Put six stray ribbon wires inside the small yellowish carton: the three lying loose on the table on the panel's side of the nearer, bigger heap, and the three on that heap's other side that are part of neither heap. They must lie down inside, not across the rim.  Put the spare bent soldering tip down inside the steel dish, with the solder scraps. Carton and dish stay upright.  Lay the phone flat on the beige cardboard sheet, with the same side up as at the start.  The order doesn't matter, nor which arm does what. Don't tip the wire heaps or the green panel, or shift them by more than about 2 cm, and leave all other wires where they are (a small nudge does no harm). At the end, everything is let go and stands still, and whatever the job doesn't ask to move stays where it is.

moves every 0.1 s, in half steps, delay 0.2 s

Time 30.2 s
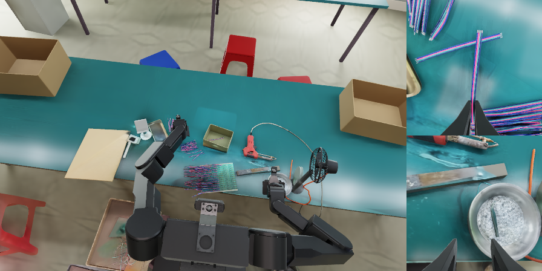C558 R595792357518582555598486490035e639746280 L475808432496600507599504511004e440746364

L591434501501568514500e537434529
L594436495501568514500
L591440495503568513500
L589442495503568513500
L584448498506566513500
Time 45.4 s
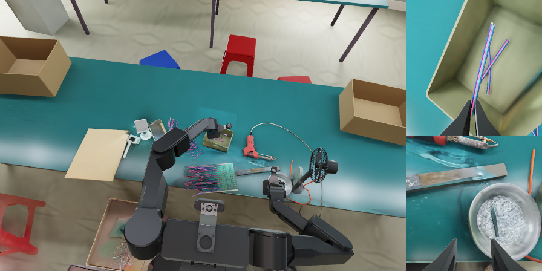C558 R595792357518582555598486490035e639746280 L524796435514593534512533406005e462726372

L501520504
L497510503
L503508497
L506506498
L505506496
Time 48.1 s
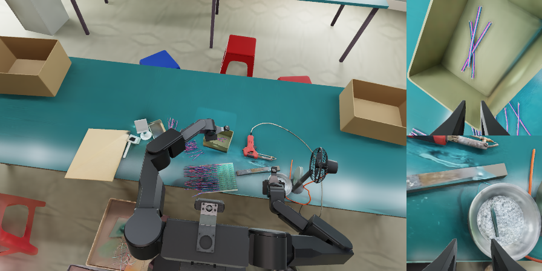C558 R595792357518582555598486490035e639746280 L517792427511596524516523404015e452728371

L418576422480496488505
L419578429480494488500e410560453
L435560449486492489500e433548459
L451552462490494490500
L471534477495498494500
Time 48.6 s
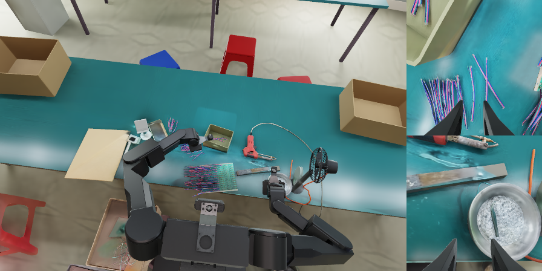C558 R595792357518582555598486490035e639746280 L498803411518598511523507403021e428737364

L483518488
L490504498
L493498501
L493496501
L493496501
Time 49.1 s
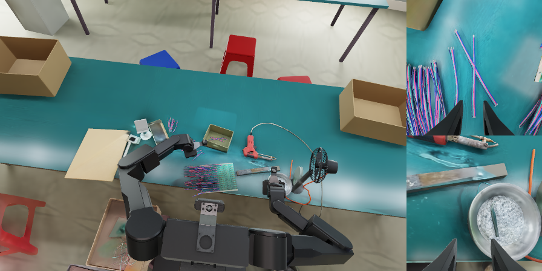C558 R595792357518582555598486490035e639746280 L494811407522597507525502403021e423742360

L493496501
L493496501
L494496502
L497498500
hold
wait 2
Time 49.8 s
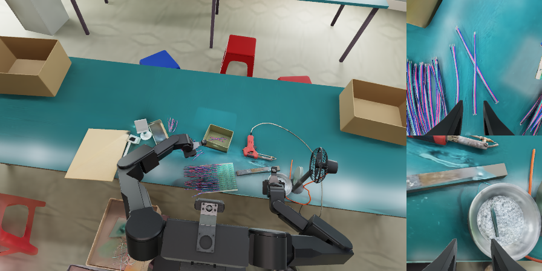C558 R595792357518582555598486490035e639746280 L493810407522597508525502403021e422742360

hold
L496510498499502498500
L492520496497506497500
L487526497
L483526501
L488522502
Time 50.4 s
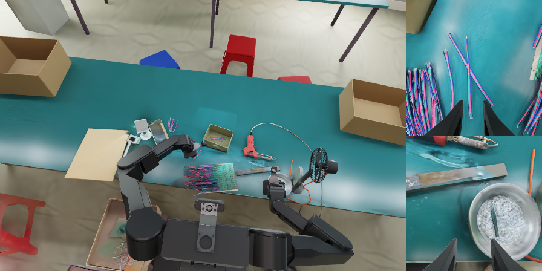C558 R595792357518582555598486490035e639746280 L494811406525597507521501402021e422742359

L491522502
L491518502
L496514501
L500510500497500503484
L498508501500500503484
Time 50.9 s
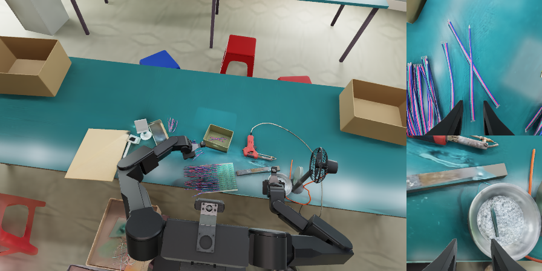C558 R595792357518582555598486490035e639746280 L492814406525597507522501402021e422743359

L500506503500500503493
L502504499
L500504500
L498504501
L500504500
hold
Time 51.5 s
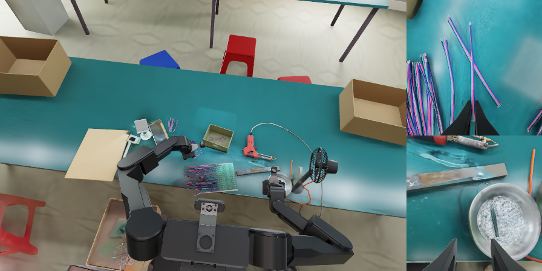C558 R595792357518582555598486490035e639746280 L491815406524597507521501402004e422743359

L502476499
L500448500
L506450501
L509460505505502493500
L501478504
L500484503
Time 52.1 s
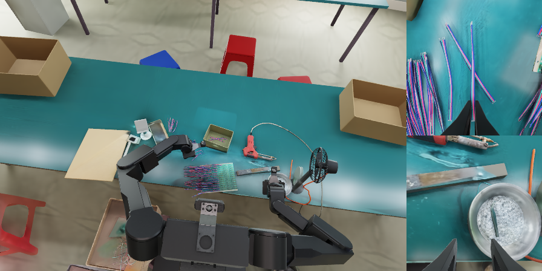C558 R595792357518582555598486490035e639746280 L491812406522598505521500402004e422742359

L503484503
L501484502
L501488502
L501492502
L501494502
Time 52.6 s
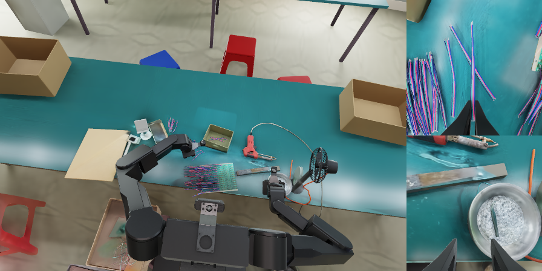C558 R595792357518582555598486490035e639746280 L491810406523597505521500402004e421741359

L501496502
L500496503
hold
hold
hold
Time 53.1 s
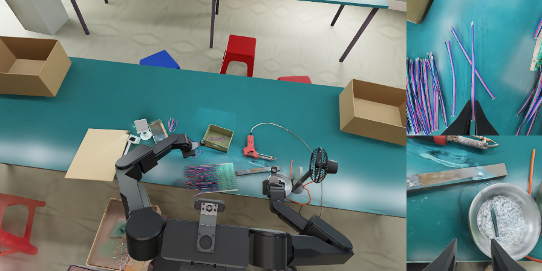C558 R595792357518582555598486490035e639746280 L491809406523597506521501402004e420741359

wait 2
L503488503501502502500
L505474506504504505500
L526438523509510511500
L545412533514516514500
L580402548520522515500
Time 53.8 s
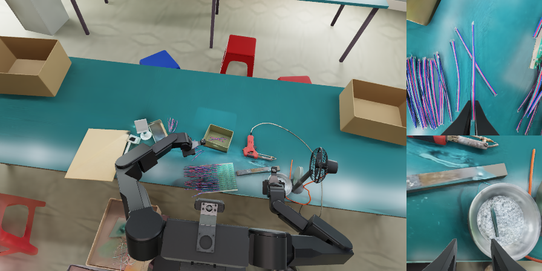C558 R595792357518582555598486490035e639746280 L491806407520598507520503402004e422738361

L609412548520528518500
L611446557519526520500
L596468566522522521500
L570512564521518519500
L555544558520518518500
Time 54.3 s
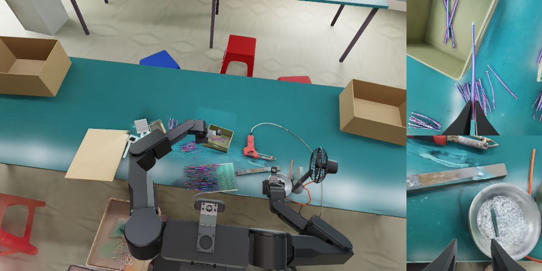C558 R595792357518582555598486490035e639746280 L509785419509597521499521402004e439726370

L534576545517516517500
L522590539514512517500
L516590529511512514500
L515592524510510512500
L510568512506508511500
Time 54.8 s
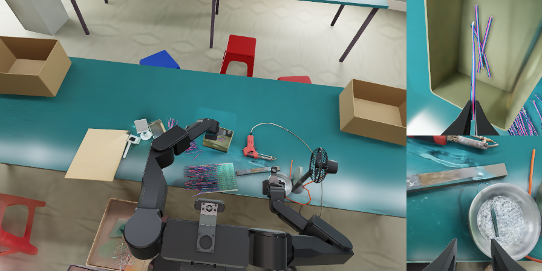C558 R595792357518582555598486490035e639746280 L521794433505592538480538410004e462722372

L505546506502502509500
L501522504502502506500
L500512500
L503510495
L506510495
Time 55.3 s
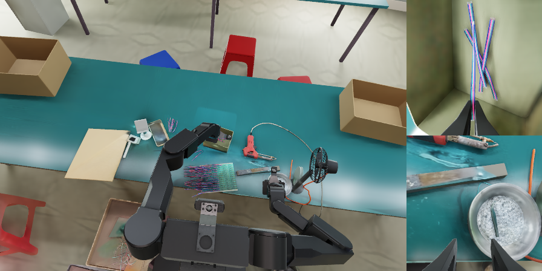C558 R595792357518582555598486490035e639746280 L523804437503591541474541412004e473725370

L506510495
L505510496
L506510492
L505508493
L502506496
hold
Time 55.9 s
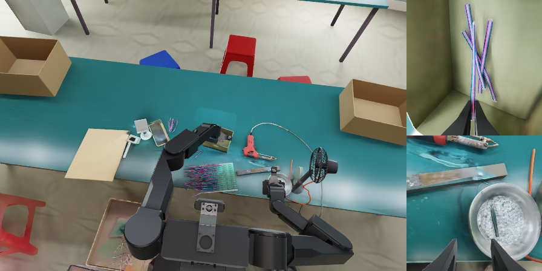C558 R595792357518582555598486490035e639746280 L523805436502591541473540412004e474725370

hold
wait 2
L500500500500500500513
L500500500500500500513
L500500500500500500509
hold
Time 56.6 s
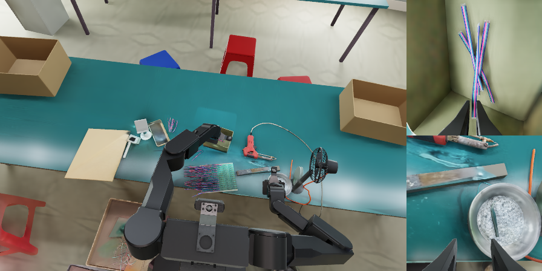C558 R595792357518582555598486490035e639746280 L523806436502591541473540413011e474726370

hold
hold
L497486497499494498500
L494472492496488498500
L491436476486470489506
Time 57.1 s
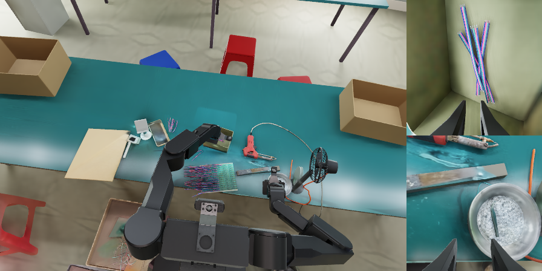C558 R595792357518582555598486490035e639746280 L522806436500591542473540412015e473726370

L469408471481454487506
L447416463480446482508
L443438443479444478506
L440494417480448475508
L435542401481452474506
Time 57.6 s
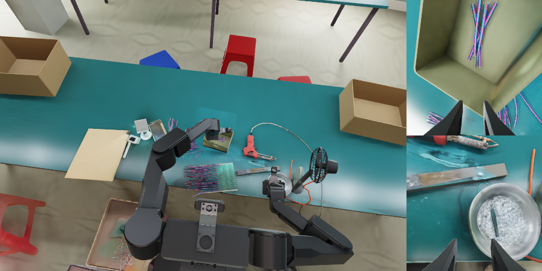C558 R595792357518582555598486490035e639746280 L516791429492596527512528405023e458728371

L436568403481456474506
L442568416487458475500e402558453
L459558440491464479500e430534465
L462554456494474487500
L478538474495482488500
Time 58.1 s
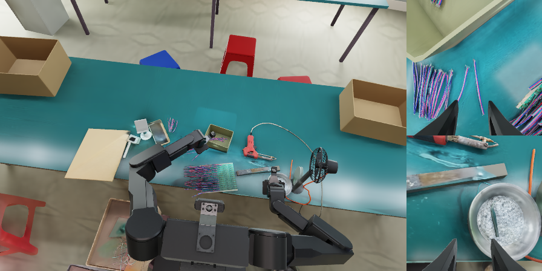C558 R595792357518582555598486490035e639746280 L501804409504599512557508418031e433745362

L482530478495490491500
L489506496499494496500
L490492503e487484503
L493488504e488482505
L489486506
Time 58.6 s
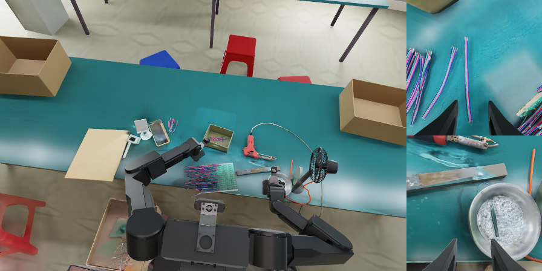C558 R595792357518582555598486490035e639746280 L498813404509599510566501425031e428750358

L488488507
L487490506
L489490506
L498492504
L503496500
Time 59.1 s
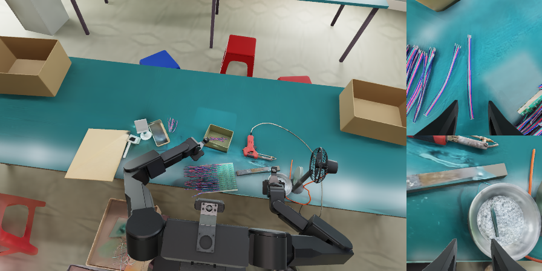C558 R595792357518582555598486490035e639746280 L497812404509599510567502426031e427749359

hold
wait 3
L499508498499498498500
L496518495499494498500
L493524495
L494528492
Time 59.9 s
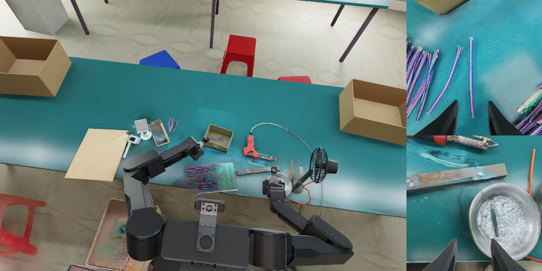C558 R595792357518582555598486490035e639746280 L497811405510599511567501426031e427748359

L494528492e501496502
L493526495e504494505
L486522499
L486510509
L488510507500498503474
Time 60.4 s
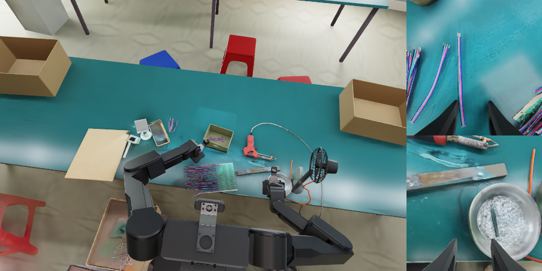C558 R595792357518582555598486490035e639746280 L498815402511599510568499426031e427749359

L488510507500498503474
L490510503500498503485
L493508501
L493510501
L493508501
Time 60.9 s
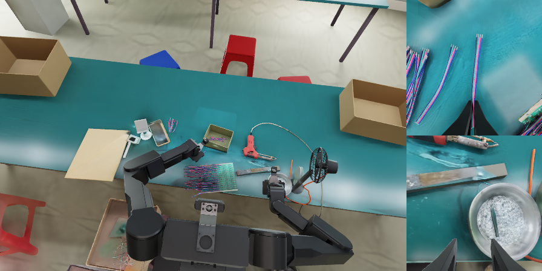C558 R595792357518582555598486490035e639746280 L498815404511599510568500427003e427748359

L493508501
L494506502
L493478504
L494450502
L497454503
L510466502505504496500e494478508
L515484496e499488506
L508490494
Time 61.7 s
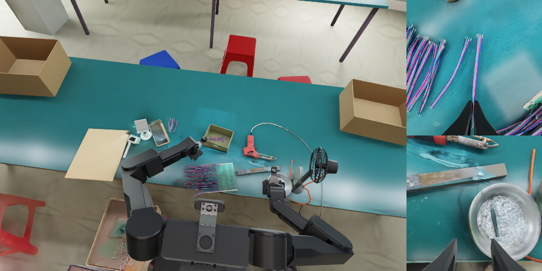C558 R595792357518582555598486490035e639746280 L495811404509599510569501428003e425746359

L507490496
L506490498
L504492499
L503494500
hold
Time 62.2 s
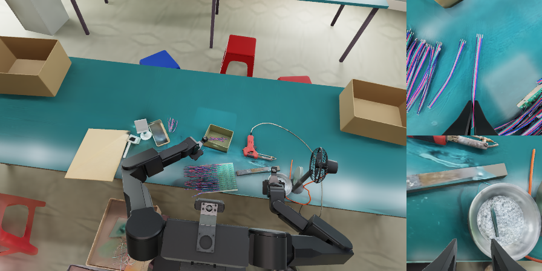C558 R595792357518582555598486490035e639746280 L496810404509599510569501427003e426745360

hold
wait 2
L503488503500504503500
L505478506501508504500
L515440516505520509500
L524416519507530515500
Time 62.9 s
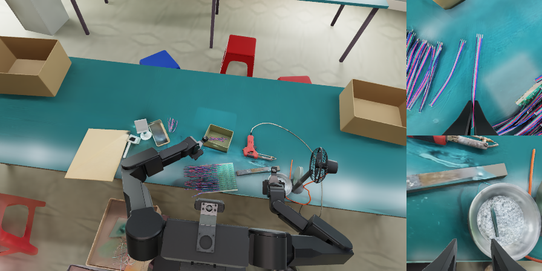C558 R595792357518582555598486490035e639746280 L496808404509599510568502426003e426742361

L542400538514540520500e548402546
L558402548518546522500e570392551
L577444566520550525500
L579490580519546523500
L574540584517540524500
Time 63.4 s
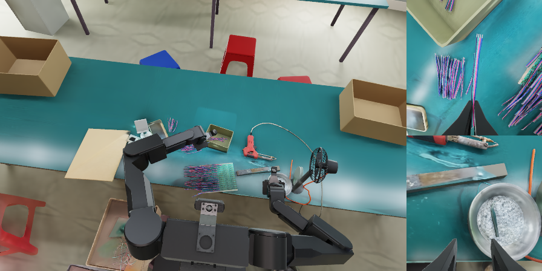C558 R595792357518582555598486490035e639746280 L503787412499598519539518410003e434725368

L568558584519536520500
L555562577518530516500
L541560570518526516500
L529562554517520514500
L520564538514518511500
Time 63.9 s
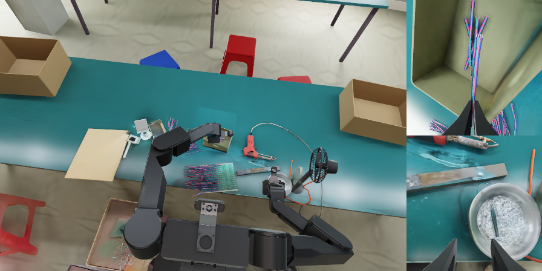C558 R595792357518582555598486490035e639746280 L522795429497593536498536407003e463720372

L508554516508512509500
L500544503502504509500
L503522503
L506510501
L507508496
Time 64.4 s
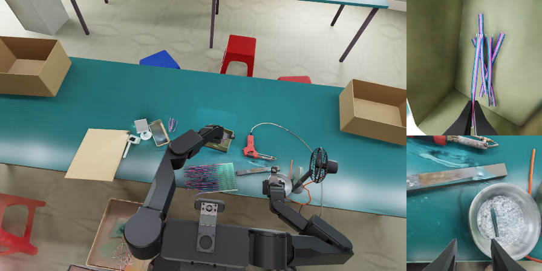C558 R595792357518582555598486490035e639746280 L525805437496589545485544411003e479723369

L508510494
L508510494
L508510494
L506508492
L503506495
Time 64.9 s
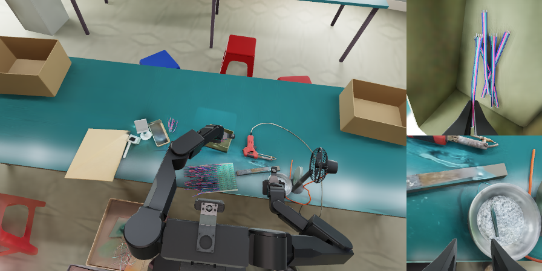C558 R595792357518582555598486490035e639746280 L525805437496589546485544412003e480723369

hold
hold
hold
L500500500500502500514
L502500499500502500514
L502500499500500500509
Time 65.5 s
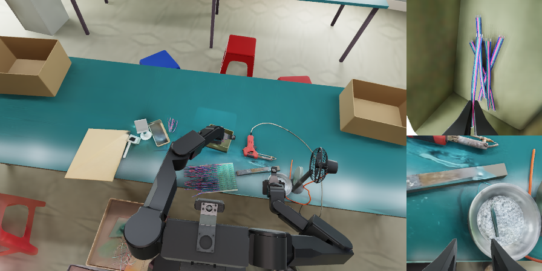C558 R595792357518582555598486490035e639746280 L526806436495589545484544412004e481724369

hold
hold
hold
L502486496
L501470494
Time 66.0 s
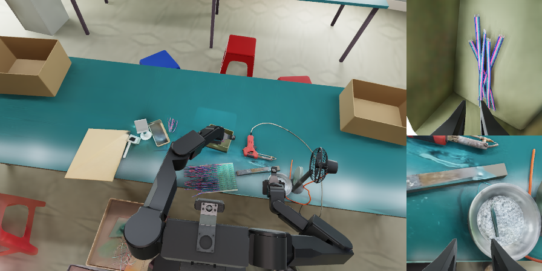C558 R595792357518582555598486490035e639746280 L526806436495589545484544412015e480723369

L502428480
L488386482
L453396471491490489500
L433432449479482484500
L403500432471478480508e350532496
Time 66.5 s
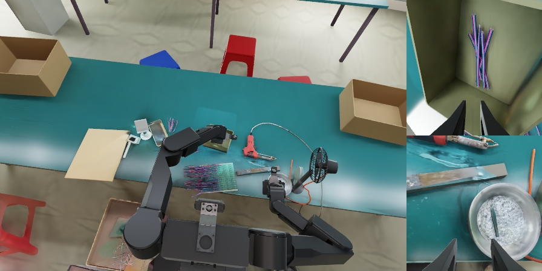C558 R595792357518582555598486490035e639746280 L525794431493590543485542410015e469720371

L388540429468474480508e350556484
L391568427463472476509
L400568435468474477505
L433562462474476477500
L455568477478480479500
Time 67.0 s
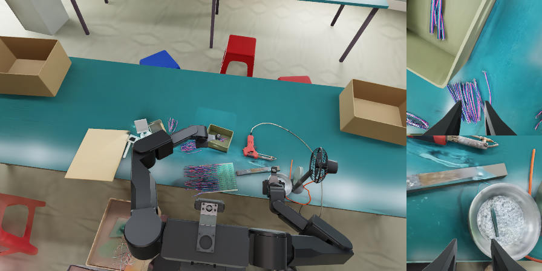C558 R595792357518582555598486490035e639746280 L503798416502598518511518402024e440725370

L478554495486484489500
L483536504491488495500
L489510512497492497500
L498498510
L502492506
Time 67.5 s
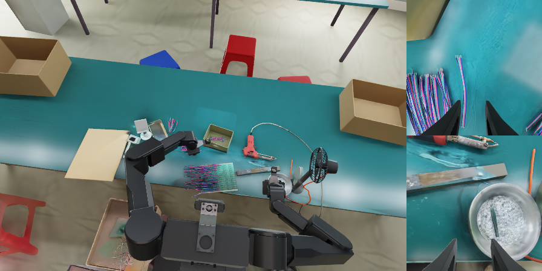C558 R595792357518582555598486490035e639746280 L495811410511599504524502403025e432733366

L502492506
L502492506
L502492506
L501494504
L500496503
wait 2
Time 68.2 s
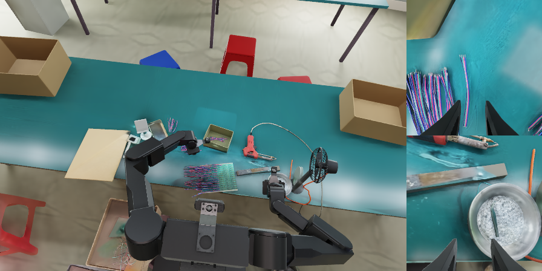C558 R595792357518582555598486490035e639746280 L495811411512599504525501403025e432733366

L503508503499500498500
L507518505497500497500
L505524503
L503524500
L498526494
L496524495
L497518497
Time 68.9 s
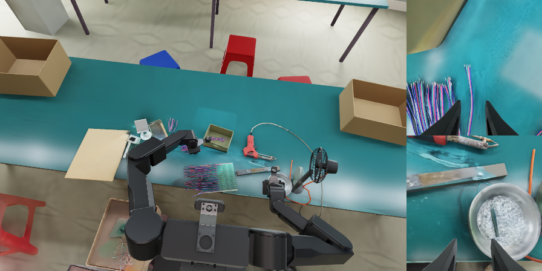C558 R595792357518582555598486490035e639746280 L497813413515599504526500403025e434734367

L497516497
L496512495500502503480
L495512494500502503480
L495512494500502503490
L495512494500502503505
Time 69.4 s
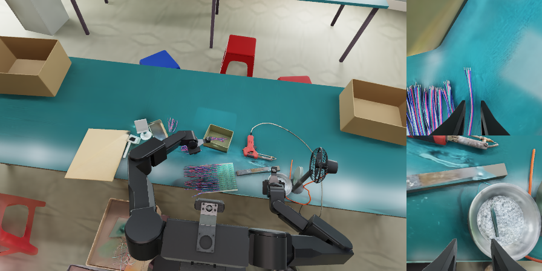C558 R595792357518582555598486490035e639746280 L497814413516599504526500403008e435735367

L495484494500502503505
L495456494498502501505
L500456497499502498505
L496468508503500497505
L492478512504498499505
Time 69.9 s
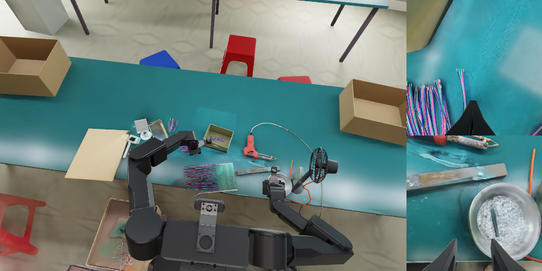C558 R595792357518582555598486490035e639746280 L497813410513599502524498403000e434735366

L491484508502498499505
L491484508502498499505
L492486509502498499505
L495486507502498499505
L499490506502500499505
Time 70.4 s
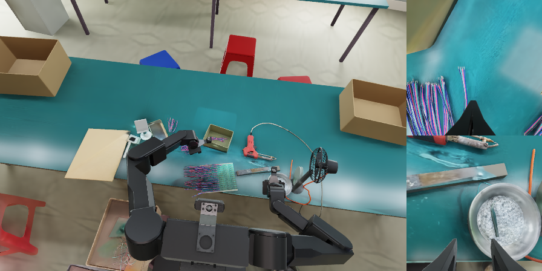C558 R595792357518582555598486490035e639746280 L497811411513599503524499403000e433734367

L501494502502500499505
L498498501500500500505
L499500498500500500505
L500500500500500500505
L500500500500500500505
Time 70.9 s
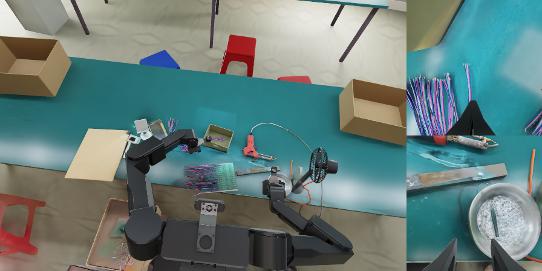C558 R595792357518582555598486490035e639746280 L497809412514599503524500403000e433733367

L499506498500500500510
L497512497501500502510
L496514498500500503507
L495518494500502503512
L495520497501502504511
L495522494501502504507
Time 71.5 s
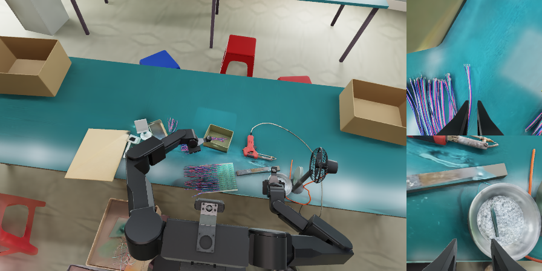C558 R595792357518582555598486490035e639746280 L497809412515599504525500403011e433733367

L495526491498502504511
L494528489498502504511
L494528492499502506507
L496528493
L498528494
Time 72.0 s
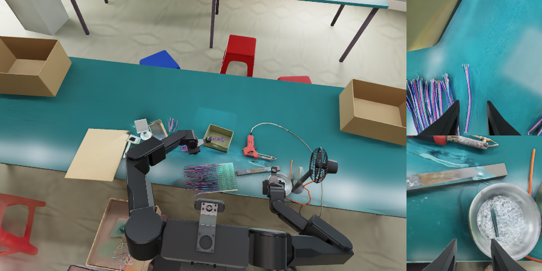C558 R595792357518582555598486490035e639746280 L496811411514599504523501403028e433733366

L498528494
L496528495
L499528496
L502528493
L506530492
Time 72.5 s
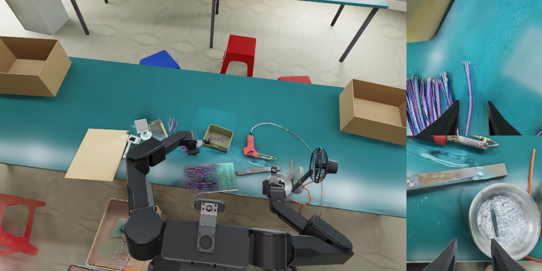C558 R595792357518582555598486490035e639746280 L495814412513599505524502403029e433734366

L508530491
L500500500500500500500
L500500500
hold
L503506497
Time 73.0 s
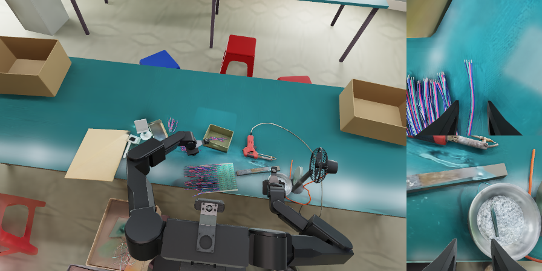C558 R595792357518582555598486490035e639746280 L494815412513599505524502403029e433735366

L503508497500500500476
L503512497500500500476
L503508497500502500487
L500508497
L499480498
L499452498
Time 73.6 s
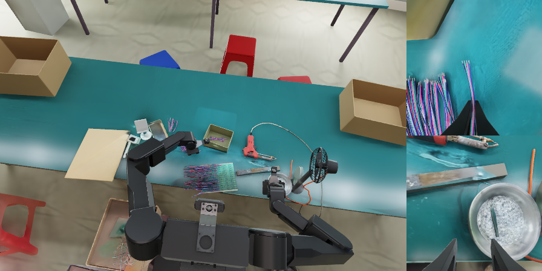C558 R595792357518582555598486490035e639746280 L495815412514599505524502403004e433734366

L504456499
L502470509
L498494501
L497502497
L497502497
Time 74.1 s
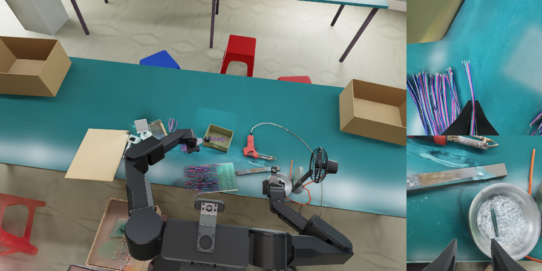C558 R595792357518582555598486490035e639746280 L495809412513599505523502403004e431732366

L497502497
L496502498
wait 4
L499488498501502502500
L499476498504506505500
L507436505514520507500
L517400514524534511500
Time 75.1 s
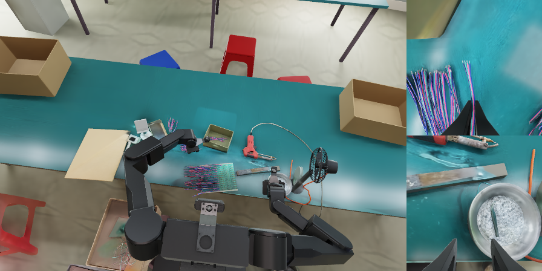C558 R595792357518582555598486490035e639746280 L494808411512599505522502402004e431731367

L556400540534542511500
L590430550535546508500
L620474552529544507500
L636494552526540507500
L620504562528534506500e632496516
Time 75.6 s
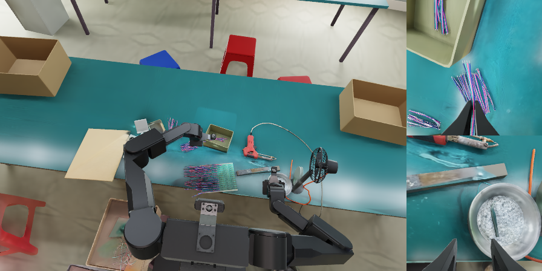C558 R595792357518582555598486490035e639746280 L504792418509597524491524403004e436721369

L605504572531532503500e626492505
L580530556518520500500
L552552545511510504500
L523566535507502505500
L506576526502496506500
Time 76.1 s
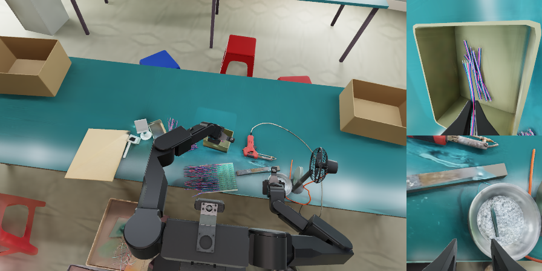C558 R595792357518582555598486490035e639746280 L530796430518590539464543417004e464721372

L499562514499496506500
L500536513501496504500
L502508512
L500500510
L501500504
